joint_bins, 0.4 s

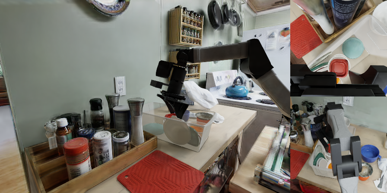R joints 34 132 128 -71 -9 -25, 384 269 101, 12 27 -96, 87 -49 -2, 74. Camera 23 757 312, 74 -64 -21, -65 -76 -2

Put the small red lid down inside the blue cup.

128 128 128 128 128 127 254
